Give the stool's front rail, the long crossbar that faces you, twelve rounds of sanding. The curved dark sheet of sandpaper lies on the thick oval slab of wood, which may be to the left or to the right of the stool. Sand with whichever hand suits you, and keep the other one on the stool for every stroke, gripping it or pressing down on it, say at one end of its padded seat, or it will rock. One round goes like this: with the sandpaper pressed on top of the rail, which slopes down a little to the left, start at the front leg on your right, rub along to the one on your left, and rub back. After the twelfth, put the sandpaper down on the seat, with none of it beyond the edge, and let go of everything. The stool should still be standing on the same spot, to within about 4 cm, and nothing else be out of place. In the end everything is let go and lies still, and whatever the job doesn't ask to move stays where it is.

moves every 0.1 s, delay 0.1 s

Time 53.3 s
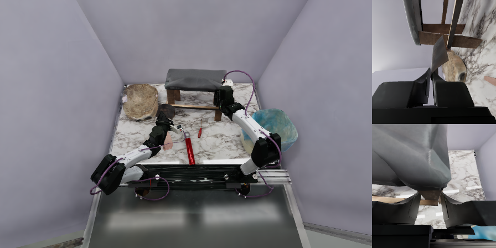C563 R557689392507550586600495495055 L467689363524509597503600491004

L522498498502493497497
L532497498502494497497
L527496498503496497497
L525494502503495496497
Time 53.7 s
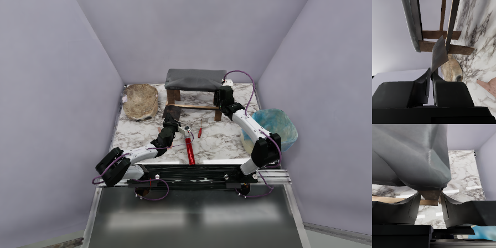C563 R557689392507550586600495495055 L476690362522510597502599490004

L526494504504494495497
L537496506503495495497
L530497503503497495497
L525498512503496495497
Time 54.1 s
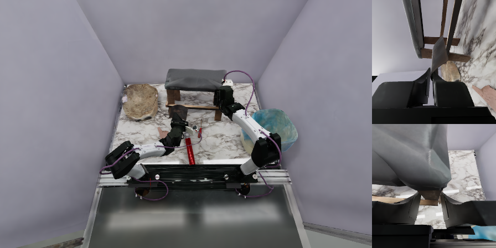C563 R557689392507550586600495495055 L489690362521508597503600491004

L522497520503496495497
L529498527503497496497
L524501535502498497497
L513501537502498497497
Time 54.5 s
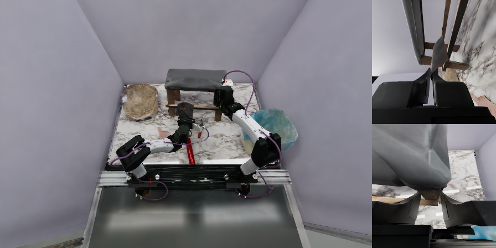C563 R557689392507550586600495495055 L498690368520506598505600493004

L505501537502498498497
L501501535
L503502526
L505504520
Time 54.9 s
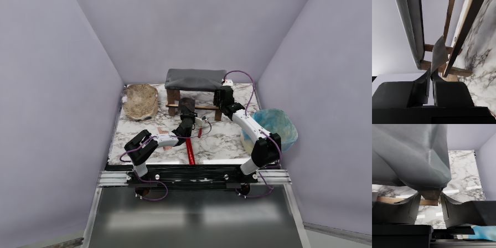C563 R557689392507550586600495495055 L500690378516505599507600494004

L505506517
L504506516
L503506516
L502505515
